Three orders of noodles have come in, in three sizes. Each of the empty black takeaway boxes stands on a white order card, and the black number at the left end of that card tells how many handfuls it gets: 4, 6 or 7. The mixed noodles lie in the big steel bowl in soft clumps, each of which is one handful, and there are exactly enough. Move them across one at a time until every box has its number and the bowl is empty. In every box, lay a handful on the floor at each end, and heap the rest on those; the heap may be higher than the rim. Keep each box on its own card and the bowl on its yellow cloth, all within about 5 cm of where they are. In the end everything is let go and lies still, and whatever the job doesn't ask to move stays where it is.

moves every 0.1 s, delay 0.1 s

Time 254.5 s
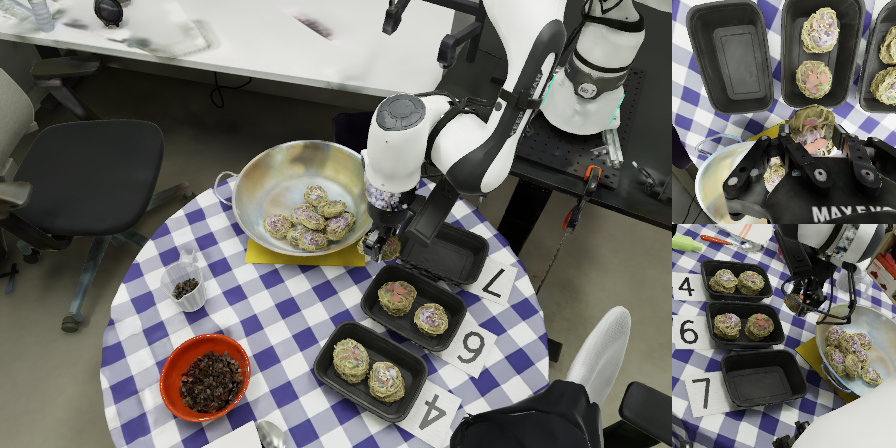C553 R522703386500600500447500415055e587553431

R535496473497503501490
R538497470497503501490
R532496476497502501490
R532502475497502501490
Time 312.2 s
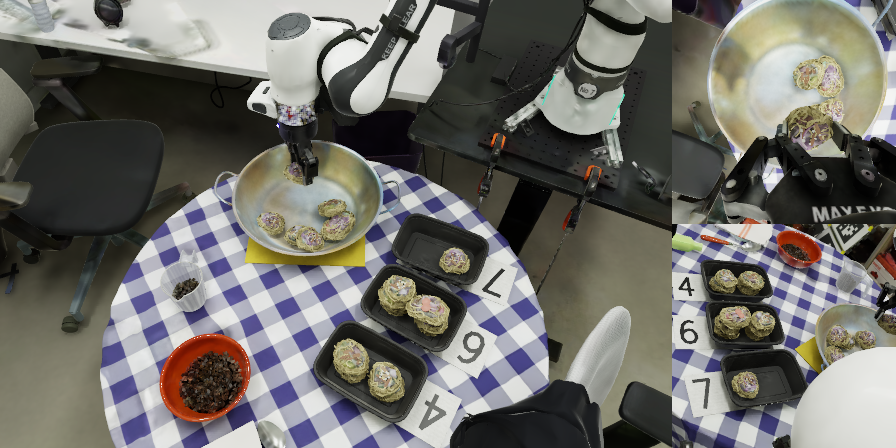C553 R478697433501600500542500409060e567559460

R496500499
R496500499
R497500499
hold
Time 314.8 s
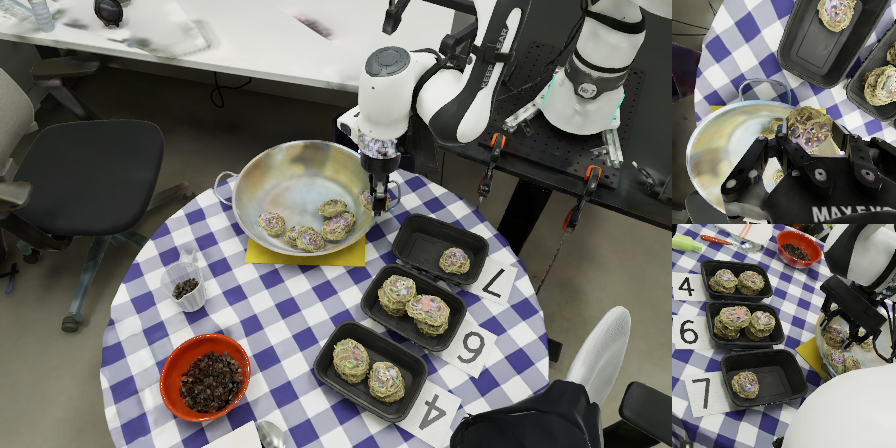C553 R520703416501600500495500400060e582547448

R542493495501513502490
R542499494500514501490
R542505495500515501490
R544511495500517502490
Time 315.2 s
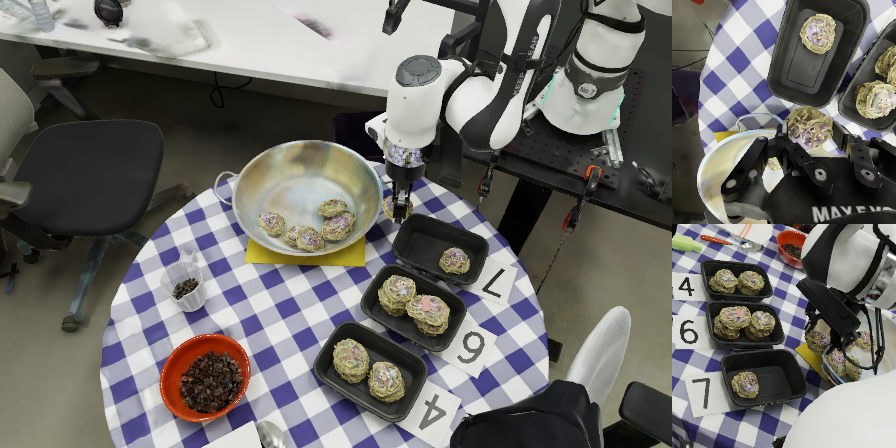C553 R532704413502600500482501402060e586546444

R536509497500513502490
R530518498500513502490
R524528499500515501490
R522538500500517501490
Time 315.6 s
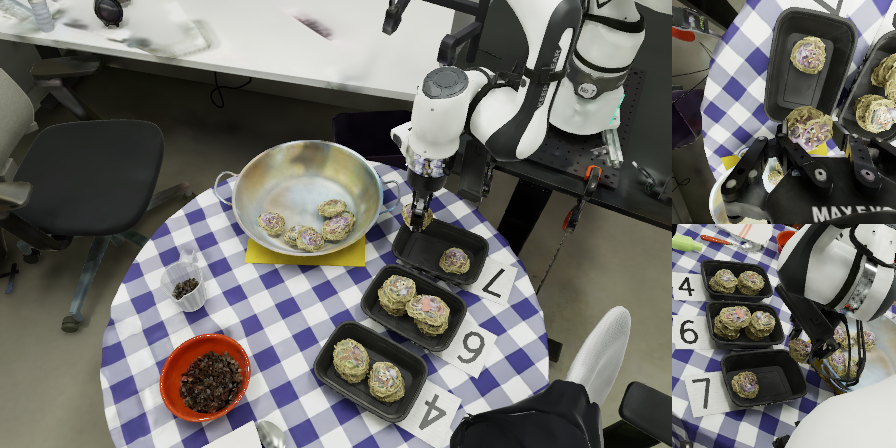C553 R540708410501600500471500404060e587546441

R517533500500513501490
R514537499500511501490
R509537497500509501490
R505536496499509501490
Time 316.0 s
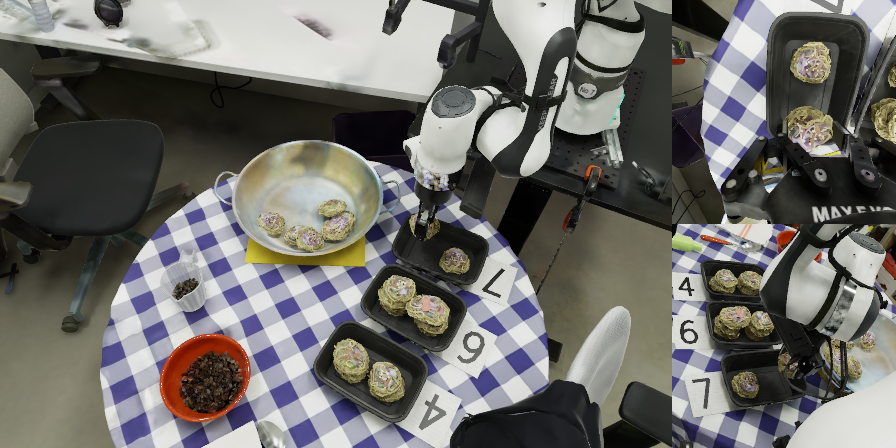C553 R545719411501600501460501409060e583554435

R503532496499507501490
R502528496499505501490
R501523496499504501490
R500519497499503501490
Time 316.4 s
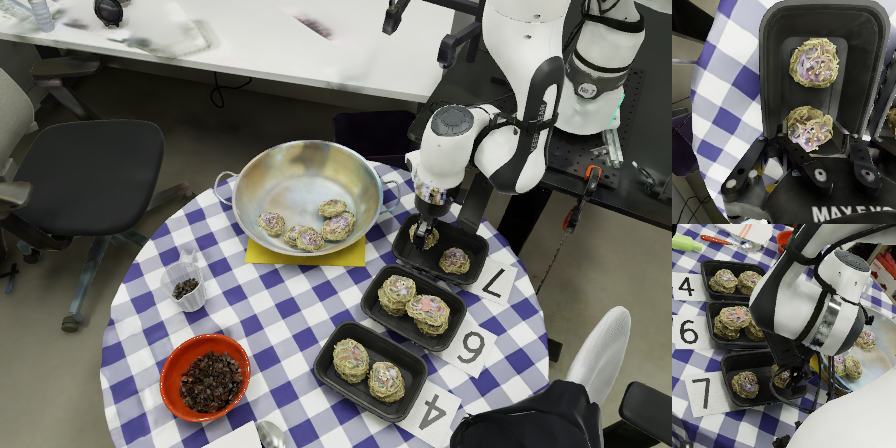C553 R545728411501600501456502410060e579561431

R501515497498503501490
R501512497498503501490
R502510497498503501490
R502510497498503500490
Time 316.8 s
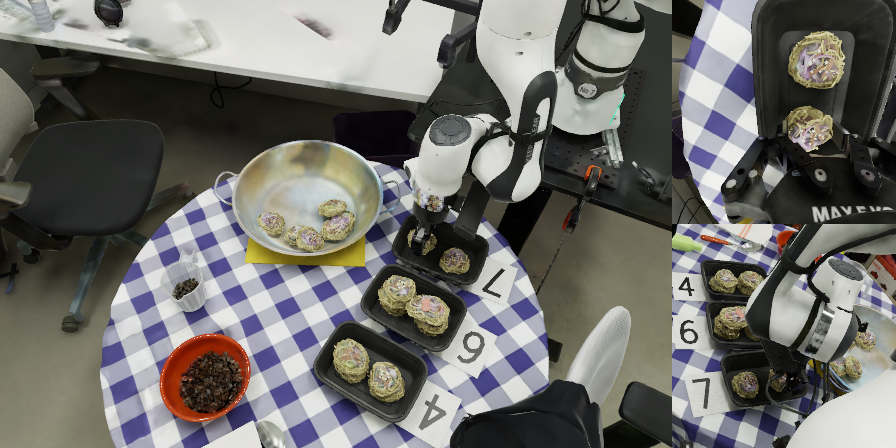C553 R545732411500600502456501410060e577565430

R502510497498503500490
R502509498498503500490
R502506498498503500490
R502503498
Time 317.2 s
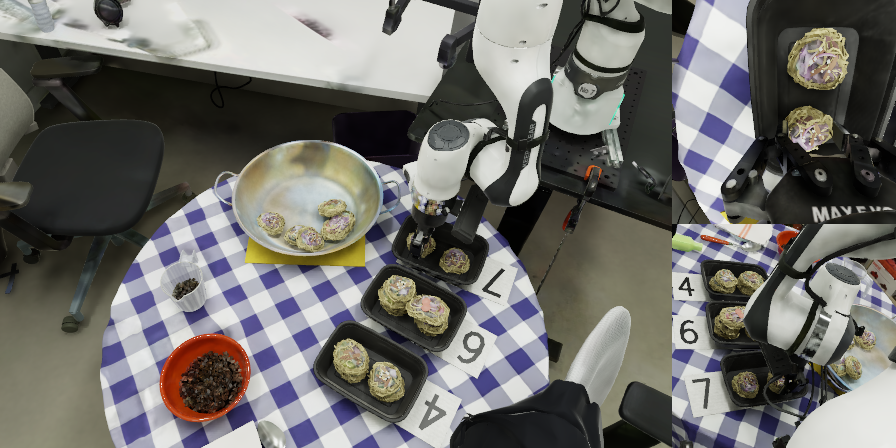C553 R545734411500600502456502410060e576567429

R502501497498502500514
R502500497498502501513
R502499498498502501513
R503500499499502500508
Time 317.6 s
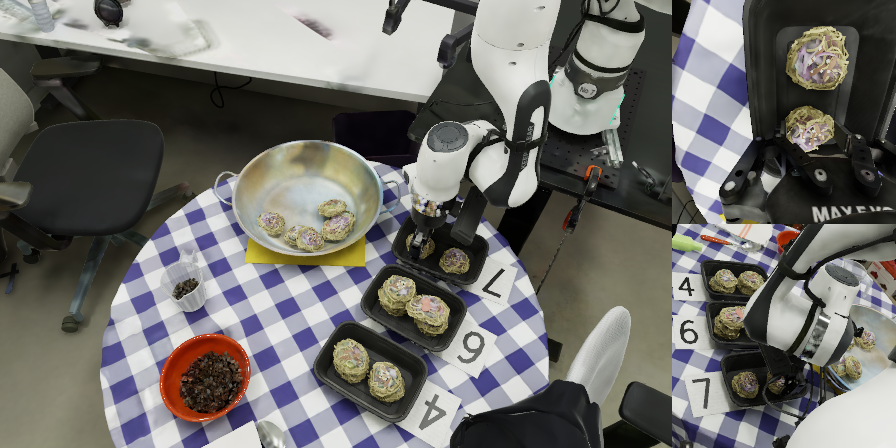C553 R544735410500600501455500411073e575568429

R504500501
R504500501
R503499501
R502499501
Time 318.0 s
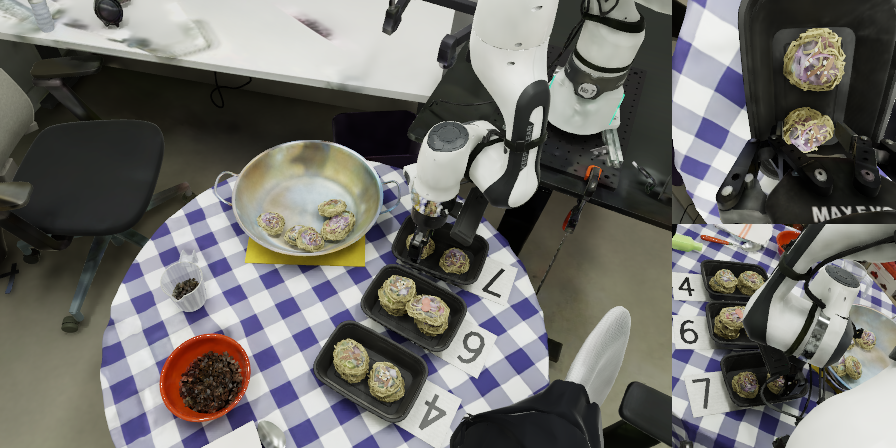C553 R545735410500600500454500411073e575568430

R501499501
hold
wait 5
R500495500
R500491501
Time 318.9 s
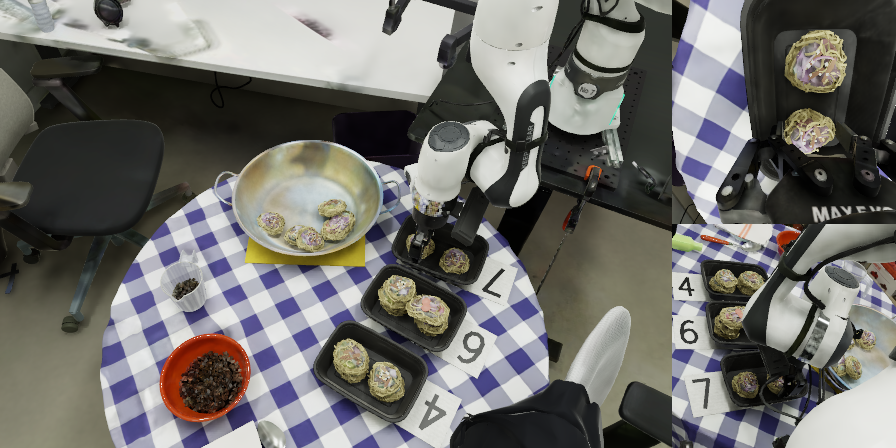C553 R545735410500600500454500411073e575568430

R500484501
R500477501
R500463502
R501451502500501499500
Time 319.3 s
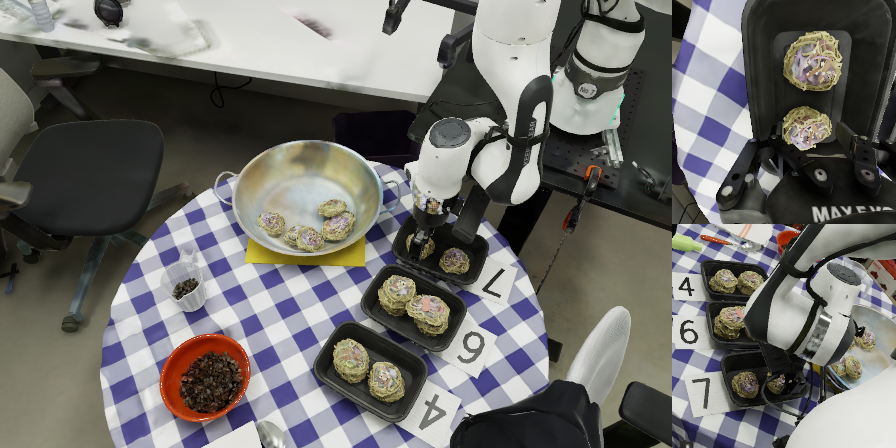C553 R544731410499600499454499411073e577564431

R496437507499505497510
R491426512498509495510
R481434519498510494509
R474446524497510494500
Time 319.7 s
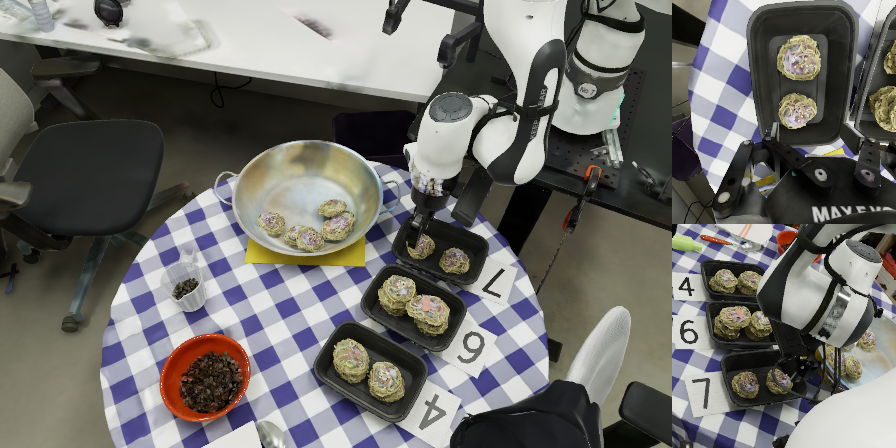C553 R541718410499600497450497413083e581554437

R471459526497510494500
R482476519498506495500
R480489515497505494500
R476497512496505494500
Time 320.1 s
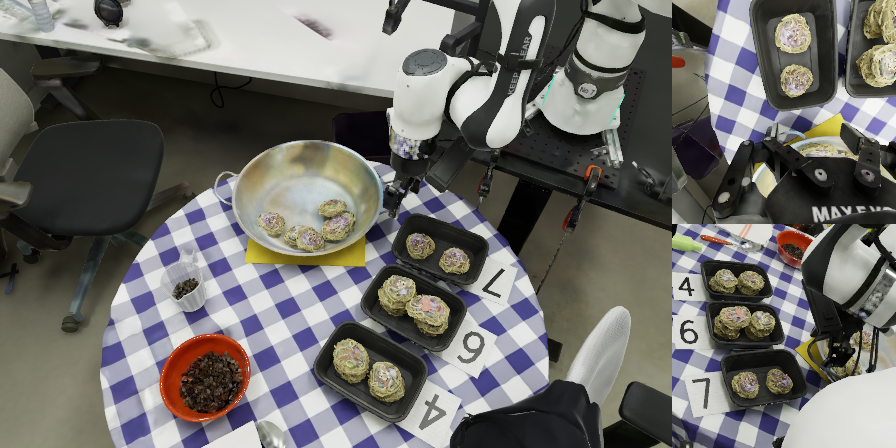C553 R531705419501600495441497419083e584545448

R467500513496506494500
R472502510496505495500
R469506510496505494500
R467510509496505494500
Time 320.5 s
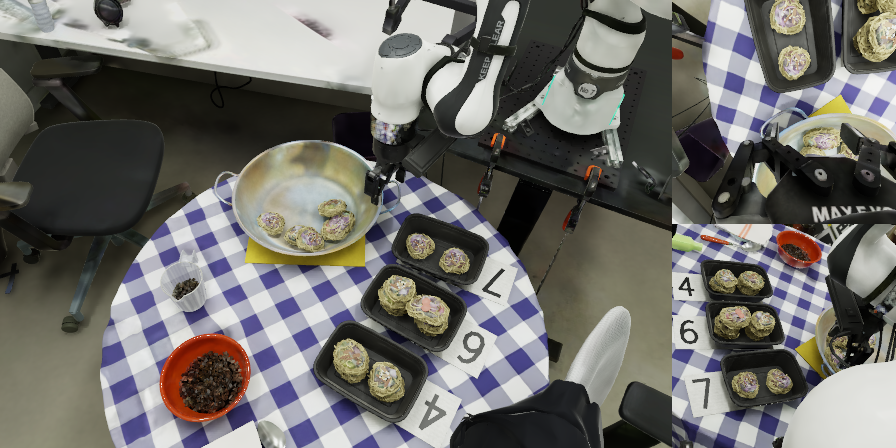C553 R522704425502600493436496424083e581546453

R462513511495506494500
R469512506495505495500
R467513507495505494500
R465513507495505494500
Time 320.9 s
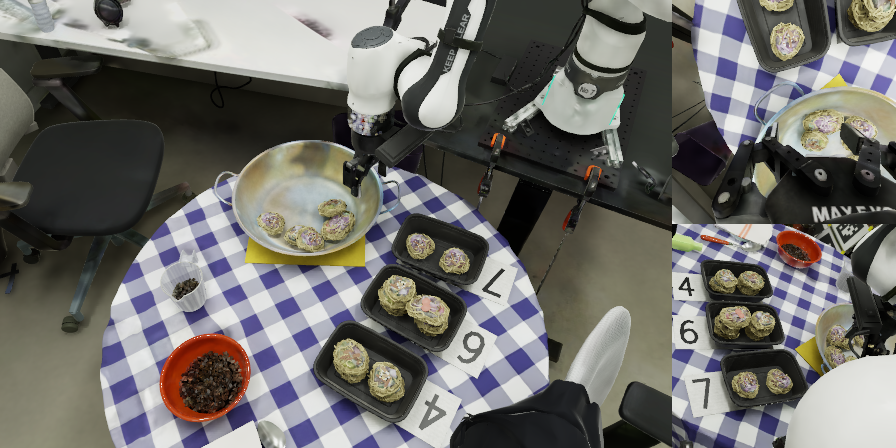C553 R514705431504599491431496428083e576549456

R462512508494506494500
R467511505495505495500
R471511504495504495500
R475511502495503495500
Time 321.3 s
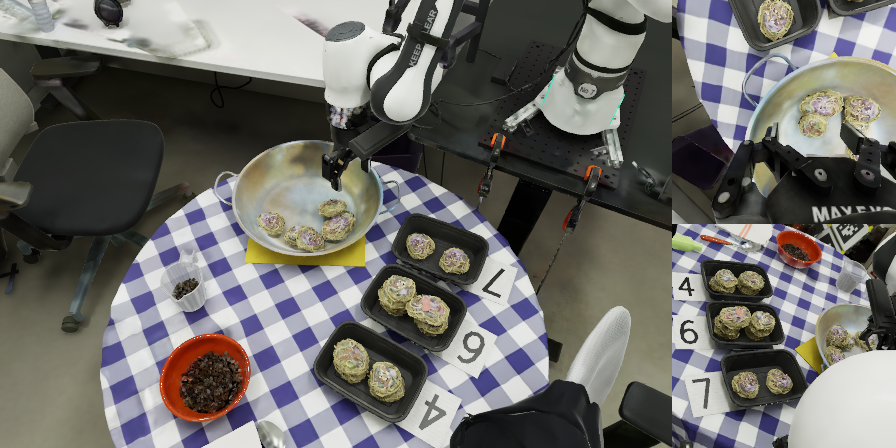C553 R503708437506599488426496433083e571554459

R477510500495502495500
R480509499495502496500
R482507498495502496500
R486507496496501496500
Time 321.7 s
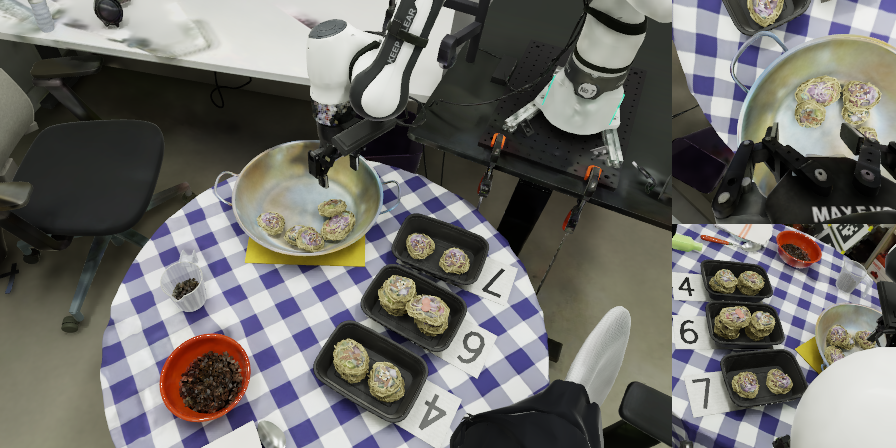C553 R498709439507599486423496436083e568557461

R488506495496501496500
R489505494496500497500
R489505495496501497500
R490505496496501497500
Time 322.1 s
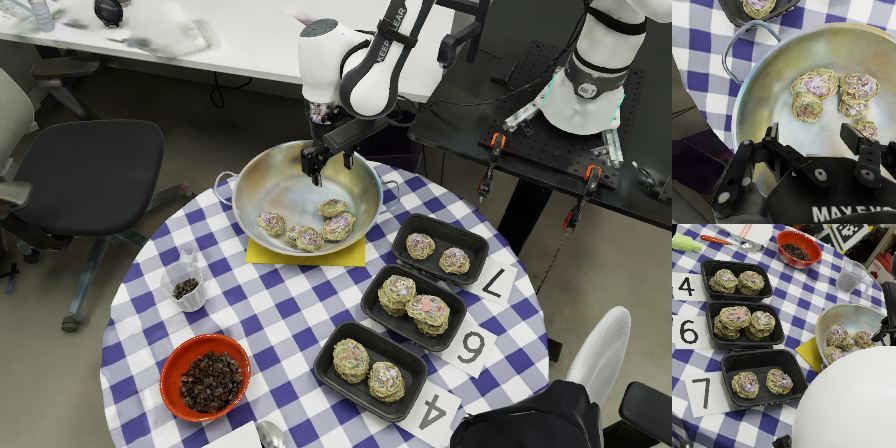C553 R495710440507599485422496437083e567559462

R492505495496500496500
R495504494496500497500
R496504493497499497500
R498503492497499497500
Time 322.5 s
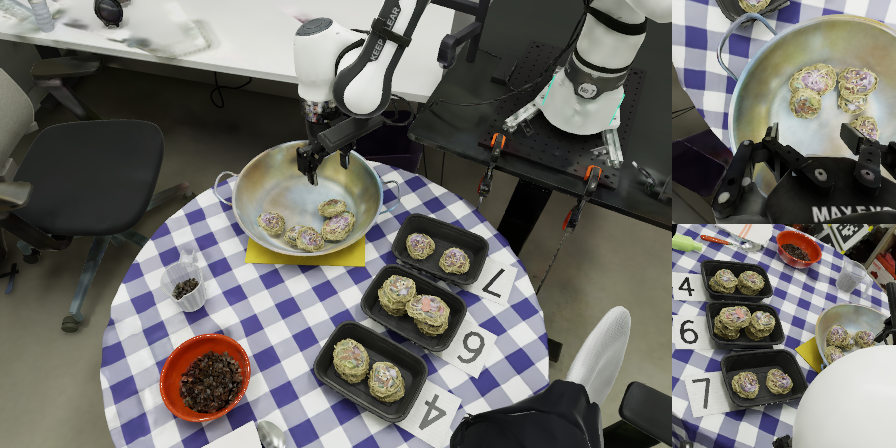C553 R493710441507599485421496438083e566560463

R498503491497499497500
R499503491497499497500
R498503492497499498500
R499502494
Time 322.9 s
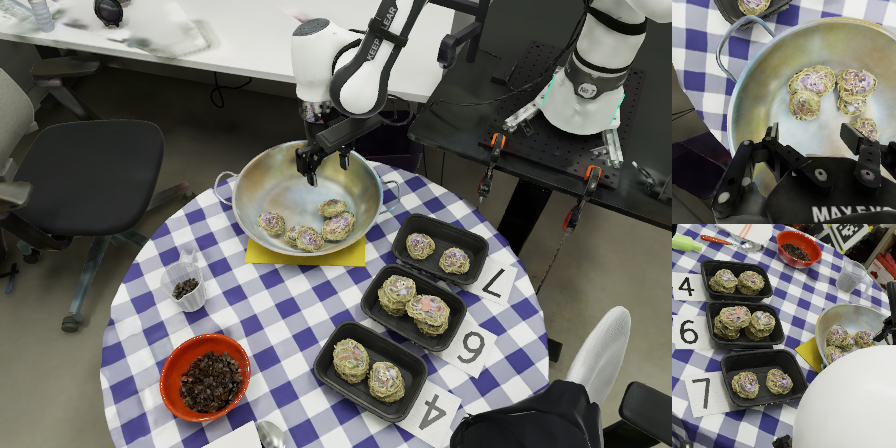C553 R493710440509598483422496438083e565560463

R499502496
R500501498
hold
hold
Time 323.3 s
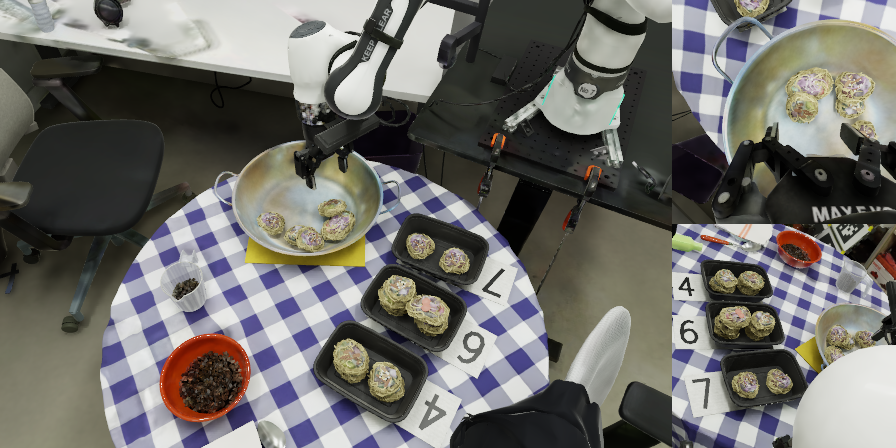C553 R492711439510598481422496438083e565562462

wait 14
R502513498500494500500
R503527495499488501500
R504539493499485501500
R503548491499484501500
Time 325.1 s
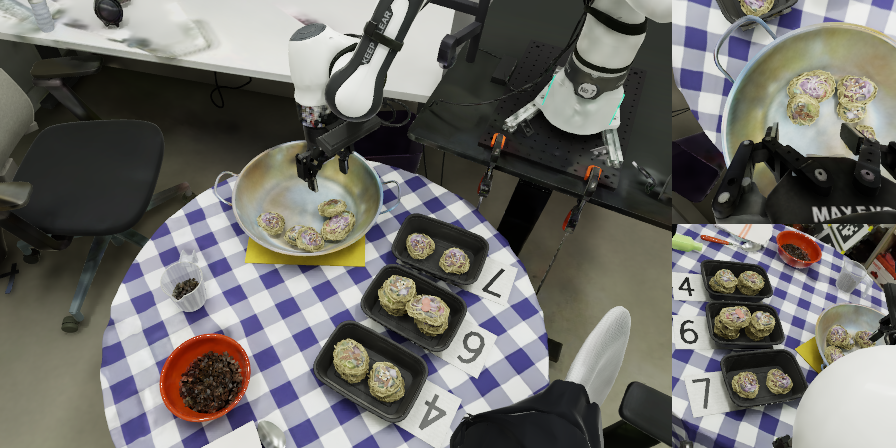C553 R495714438512598481427496432083e563564462

R498548492499489502500
R494544493499493503500
R491537495500496503500
R491531496500498503500
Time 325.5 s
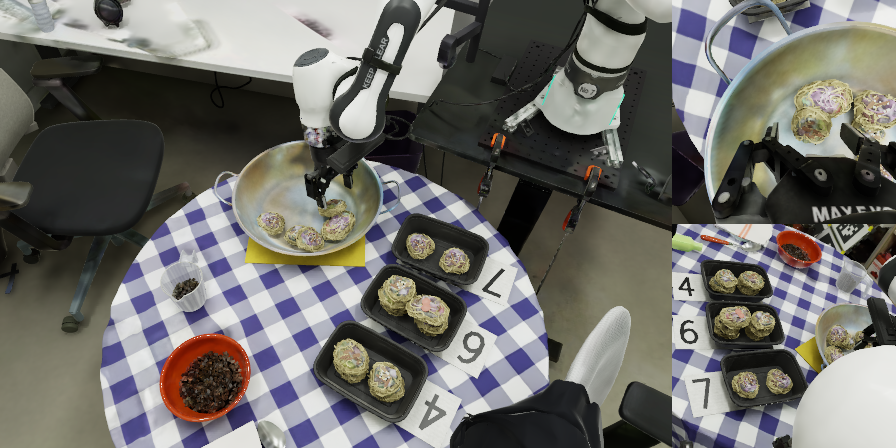C553 R497724436514597482433496426083e560570461

R490525497
R490522497
R491518498
R491515498
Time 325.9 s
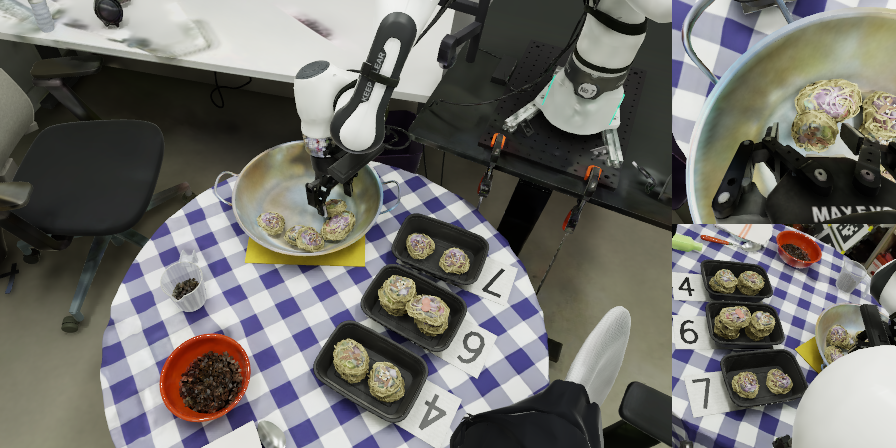C553 R497730435513597482433495426083e558574461

R491512499
R491510499
R492509499
R492509499
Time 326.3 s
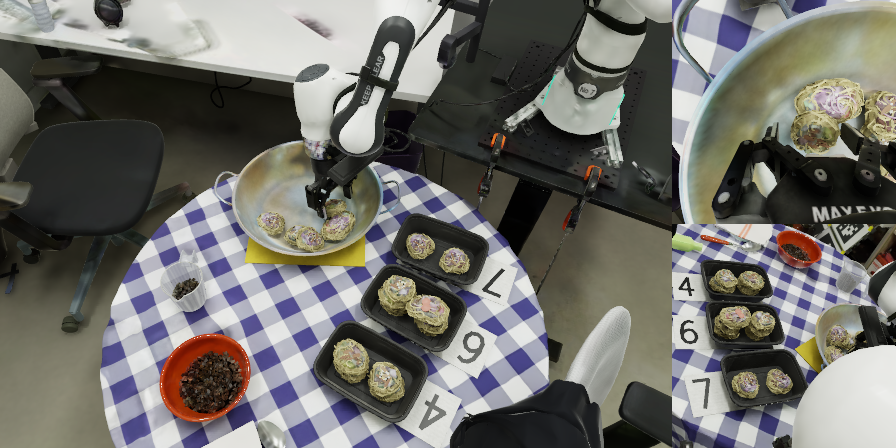C553 R497731435513597482433495426083e558576460

R494508499
R496506500
R497503501499500500460
R498500501500500500460
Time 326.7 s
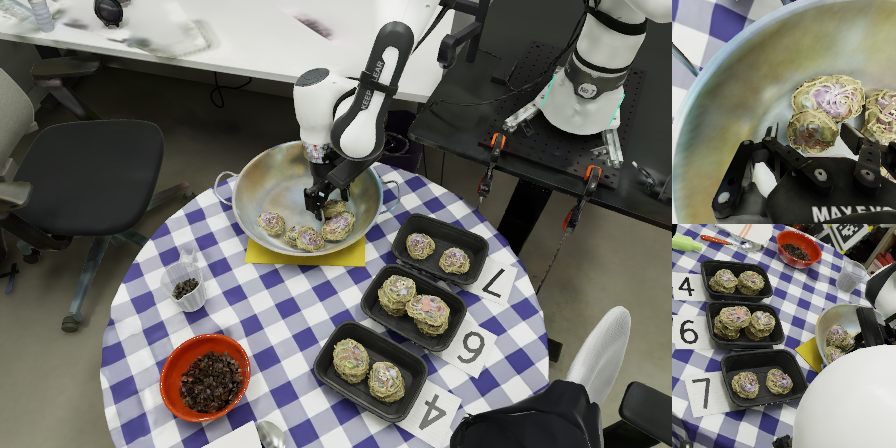C553 R495733435511598482434494425082e557578461

R499499501500500500460
R501498500500500500460
R502498499500500499460
R503499499500500499460
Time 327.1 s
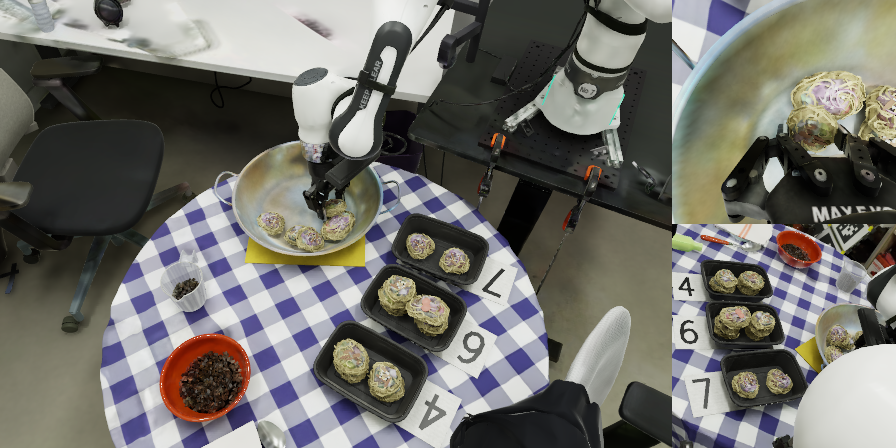C553 R494733435511598482434493425057e556578462

R503499499500500499460
R503499499500500499460
R503499499500500499460
R503499499
